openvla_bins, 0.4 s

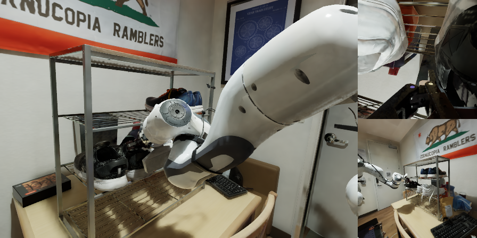R -147 100 681, -42 34 84, -82 26 -51, 29. Camera 541, 6 -98 -16

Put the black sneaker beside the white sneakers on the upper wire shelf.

128 128 129 128 128 128 1
